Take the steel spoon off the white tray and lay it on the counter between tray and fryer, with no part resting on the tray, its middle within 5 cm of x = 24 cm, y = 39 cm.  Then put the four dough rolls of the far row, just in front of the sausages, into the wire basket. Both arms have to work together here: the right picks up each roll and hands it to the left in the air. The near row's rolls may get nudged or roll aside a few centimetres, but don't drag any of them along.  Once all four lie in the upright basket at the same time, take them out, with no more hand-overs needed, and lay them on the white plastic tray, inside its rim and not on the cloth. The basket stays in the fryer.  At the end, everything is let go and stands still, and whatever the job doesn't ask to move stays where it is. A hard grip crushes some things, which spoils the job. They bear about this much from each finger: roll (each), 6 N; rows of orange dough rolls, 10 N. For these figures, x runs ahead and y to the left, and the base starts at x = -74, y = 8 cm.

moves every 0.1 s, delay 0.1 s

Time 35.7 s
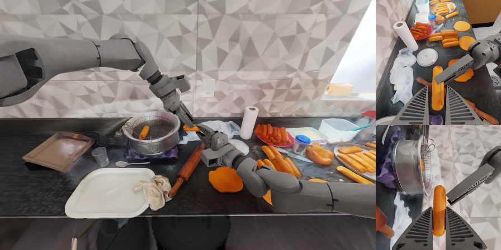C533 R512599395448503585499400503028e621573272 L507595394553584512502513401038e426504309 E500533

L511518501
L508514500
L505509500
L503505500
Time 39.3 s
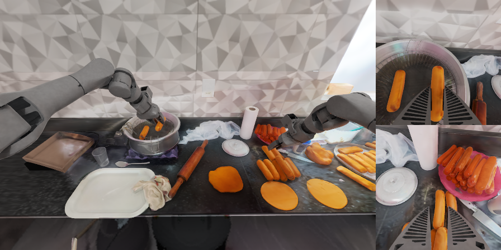C533 R617639404493586550599498516039e620562285 L464612422522583552598481489027e411528305 E500533

L501498501
L501498501
hold
hold
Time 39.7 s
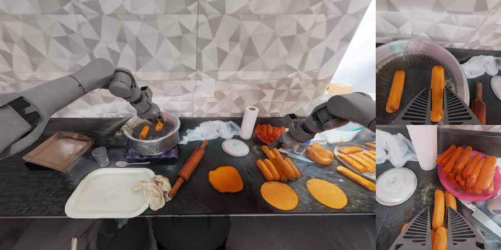C533 R617639404493587550599499516039e620562285 L465612422522583552598481489027e411528305 E500533

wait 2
R499504501500501500500 L501503502
R499507502500502500500 L502508503
R498516503500504500500 L504520505
R497522504500506500500 L506532505501500500500
R496526502500505500500 L508538503
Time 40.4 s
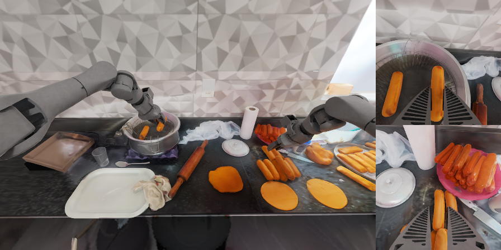C533 R617643405495587550599499512039e618564286 L466615424522582553597480489027e412530306 E500533

R496525502499504501500 L508540500
R497520501 L507533499
R497515501e499503499 L504526498
R499511500e502501497 L502517498
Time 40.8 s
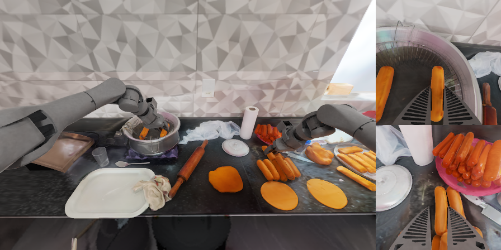C533 R615651405496587549600500507039e615567287 L469627425523581554597480489027e414535307 E500533

R502503503 L501512498
R503500503 L500506499499500501506
R502500502 L499505499499500501506
R502500502501500499488 L498499499
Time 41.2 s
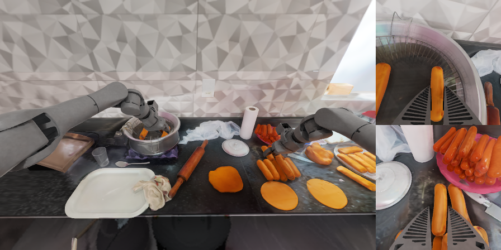C533 R615653405496587549600500507039e616567286 L470630425523581553597480490029e415536307 E500533

R502500501501500499488 L496494499
R502501501501500499494 L494480499
L492469500e494492497
R500500501 L492459500501502501500e494488497
